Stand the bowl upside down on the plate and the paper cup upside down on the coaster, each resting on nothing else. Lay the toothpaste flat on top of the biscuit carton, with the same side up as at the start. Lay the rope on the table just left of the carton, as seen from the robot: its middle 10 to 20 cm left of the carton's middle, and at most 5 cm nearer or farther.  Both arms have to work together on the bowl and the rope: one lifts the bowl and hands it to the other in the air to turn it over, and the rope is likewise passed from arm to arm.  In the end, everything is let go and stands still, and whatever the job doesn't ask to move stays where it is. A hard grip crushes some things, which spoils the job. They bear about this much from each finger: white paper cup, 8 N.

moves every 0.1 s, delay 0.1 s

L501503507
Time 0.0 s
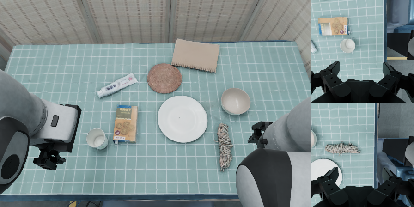C567 R559642270502600497497497400085e552554154 L437638280501600500491501400085e426554164

L502507514500498500500
L505516531500495500500
L507522543499494500500
L509528553499493500500
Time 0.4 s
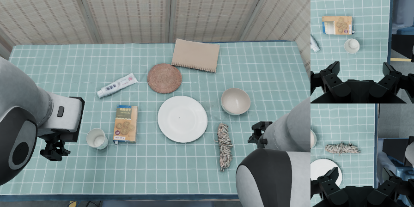C567 R559642270502600497497497400085e552554154 L438643288501600501495501400085e427552172

L510529556499492500500
L510529557500492500500
L510530556500492501500
L509532556500492501500
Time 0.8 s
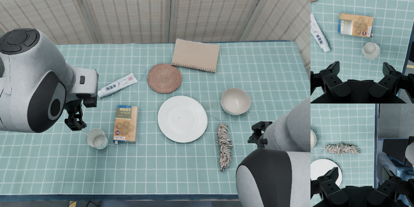C567 R559642270502600497497497400085e552554154 L441655311501600500507500400085e430547200

L509533555500492501500
L508534555500492500500
L508535554500493500500
L508537552499493500500
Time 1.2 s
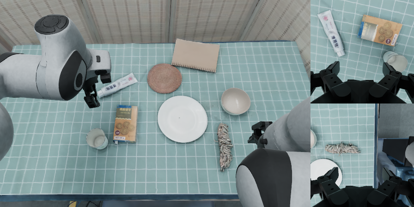C567 R559642270502600497497497400085e552554154 L444671335501600501520500402085e433554230

L508538551499492501500
L508537547500492501500
L507535543500493501500
L504524529500496500500
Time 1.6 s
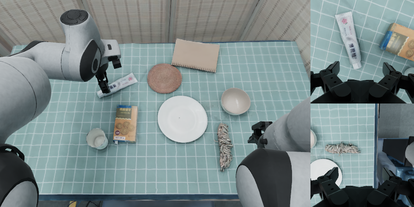C567 R559642270502600497497497400085e552554154 L447687354500600500530500405085e434565249

L502515519500497500500
L501504507
L500501502
hold
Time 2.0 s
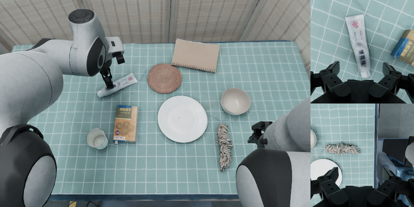C567 R559642270502600497497497400085e552554154 L447690359500600500533500406085e435571255

hold
hold
hold
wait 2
L500505500500497500481
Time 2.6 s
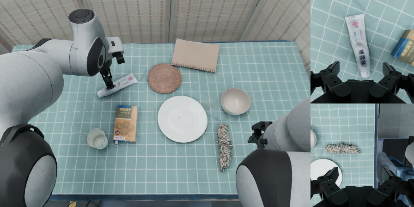C567 R559642270502600497497497400085e552554154 L447691359500600500533500406085e435571255

L500510500500493500481
L499522500500489500484
L499530500500486500493
L499534500500489500500
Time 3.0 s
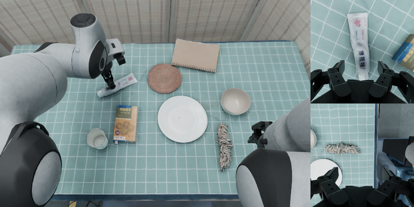C567 R559642270502600497497497400085e552554154 L447697359500600499544499410066e436573257

L500532501501494501500
L500523502
L500518501
L500510501500500500460
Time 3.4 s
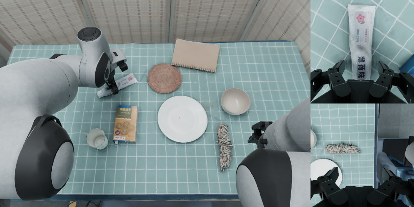C567 R559642270502600497497497400085e552554154 L446709359500600500551500414066e437579262

L500505501500500500460
L500501501500500500460
L500500500500500500460
L500500500500500500460
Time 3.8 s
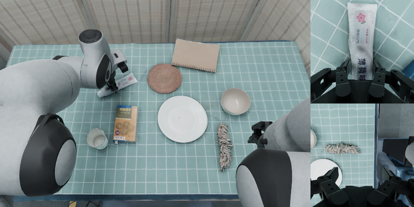C567 R559642270502600497497497400085e552554154 L446711359500600500551500414039e438580263

L500501499500500500465
L500501499500500500465
R500503504499496501500 L500496499500500500465
R501506509499493502500 L500492499
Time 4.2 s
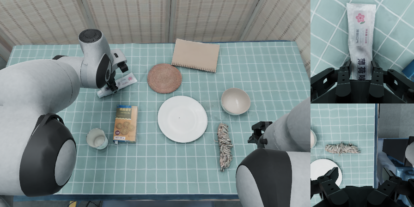C567 R559642270502600497498497400085e552554155 L446710359500600500551500414035e438580262

R502514521497485504500 L503481491500497500490
R504520529495479506500 L505472484500495500490
R504526535494475507500 L510470469500488500490
R505527537494473508500 L513474460500481500490
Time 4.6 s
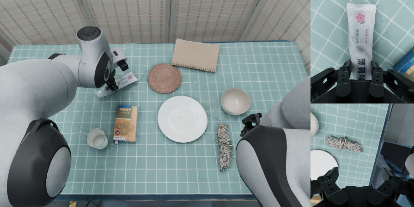C567 R560648278497600492523492403085e555550169 L448703355500600500557500418035e438574258

R503528535494472509500 L515482453500475500490
R504530534494471509500 L516484452501471500490
R504533532494471508500 L515489451501470500490
R503533531494472508500 L516493451501470500490
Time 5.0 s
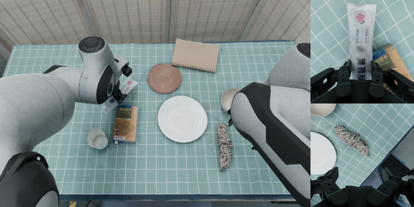C567 R561661292492598480563489423085e557548196 L455696337500600499584499445035e441563245

R502534529494472508500 L516500452501471500490
R503535527494472508500 L515505455501472501490
R504538524494472508500 L511511465501479501490
R503538522493472508500 L508515476500485500490
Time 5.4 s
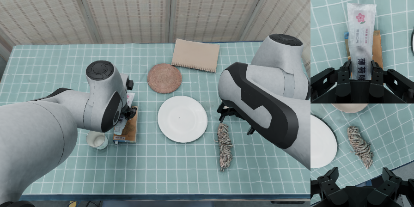C567 R562676302493594468590492457085e555554220 L463697318500600500599500484035e443557235

R502534519494475507500 L503516490500492500490
R503529516495479506500 L501516497
R502517509497487504500 L501510501501500500527
R502510505498493502500 L501505501501500499527
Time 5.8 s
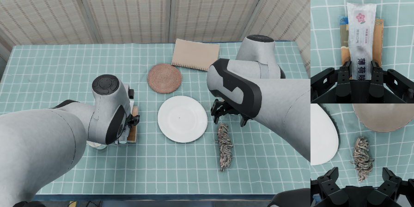C567 R562690309497591459599499489085e554563236 L464704313499600499600501494035e445558235

R501502502500497501500 L501500501500500499527
L501500500500500500520
L501500500500500500511
hold
